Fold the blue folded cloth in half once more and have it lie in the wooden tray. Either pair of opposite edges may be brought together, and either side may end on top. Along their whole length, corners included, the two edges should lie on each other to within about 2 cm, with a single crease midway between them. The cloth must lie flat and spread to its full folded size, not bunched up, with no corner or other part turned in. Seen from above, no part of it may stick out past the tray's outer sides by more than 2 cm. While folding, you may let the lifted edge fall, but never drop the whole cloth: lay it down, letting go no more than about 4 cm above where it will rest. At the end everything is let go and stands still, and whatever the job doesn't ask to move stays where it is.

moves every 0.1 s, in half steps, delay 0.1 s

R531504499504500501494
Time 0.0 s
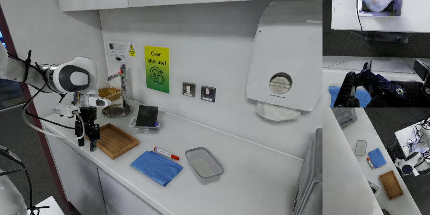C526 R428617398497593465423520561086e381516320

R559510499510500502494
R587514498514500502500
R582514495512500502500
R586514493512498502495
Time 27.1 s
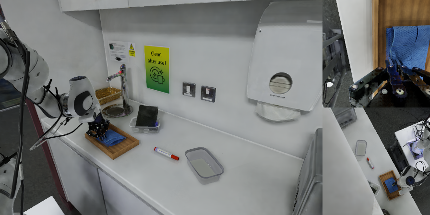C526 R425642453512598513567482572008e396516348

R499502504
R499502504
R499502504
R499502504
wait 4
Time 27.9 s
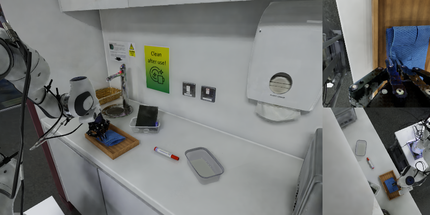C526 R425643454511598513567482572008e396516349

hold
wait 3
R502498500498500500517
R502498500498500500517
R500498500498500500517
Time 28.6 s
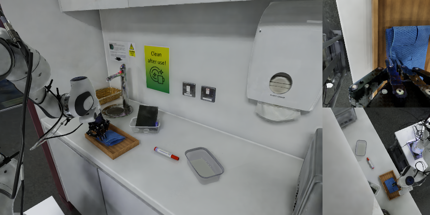C526 R425643454511598514567483572017e397516349

R502498498498500500509
R502498498
R502496498
R503496496
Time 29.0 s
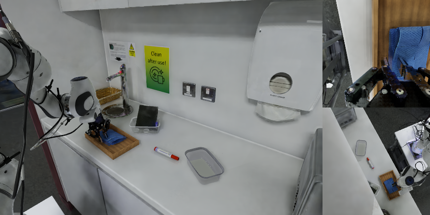C526 R424643454511599513567483573025e397516349

R503498496
R502498498
hold
hold
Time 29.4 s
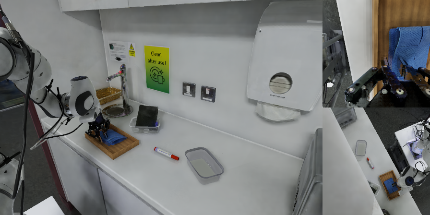C526 R424643454511599513567483573025e397516349

R497460493
R492422489
R488386484500502498517
R485362481503500494517
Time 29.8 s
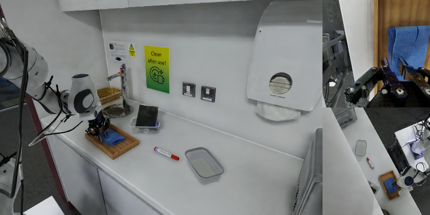C526 R424637453508599511568486572028e391516346

R479354478503500492532
R475354476505500495522
R481396481505500497514
R486438486504500499505
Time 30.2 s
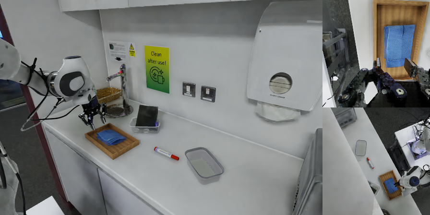C526 R422617451512599511567484572059e377516338

R489476490
R491496494
R492502499503498507500
R492502499503498507500
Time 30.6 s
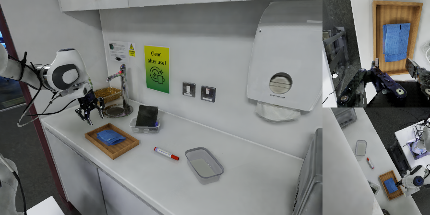C526 R422613450514598511567483572059e373517335

R492502499503498505500
R494502499
R496502499
hold
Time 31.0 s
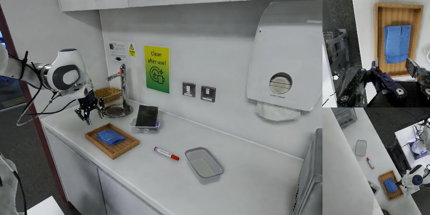C526 R421614450511599512567484573059e373517334

hold
hold
R504498503
hold
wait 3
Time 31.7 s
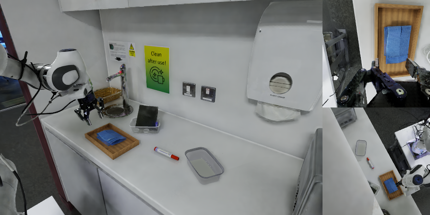C526 R421614450511599513567483572059e373517334

hold
hold
hold
hold
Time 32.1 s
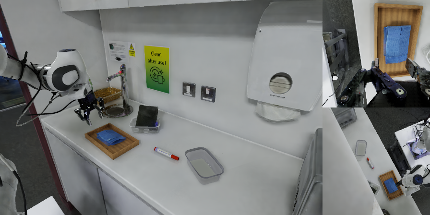C526 R421614450511599513567483572059e373517334

hold
hold
hold
hold
